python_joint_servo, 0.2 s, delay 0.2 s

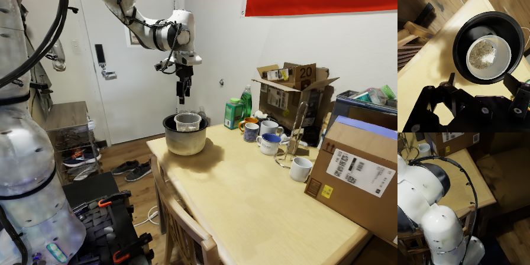R joints 18 9 7 -112 0 125 70, 554 251 287, 5 4 -100, 72 69 6, 90. Camera 123 -473 573, 51 72 -47, 82 -57 3
arm.servo_j([0.309, 0.163, 0.116, -1.951, -0.004, 2.175, 1.222])
arm.gripper.move(0.090)

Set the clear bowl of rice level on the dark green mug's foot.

finish()
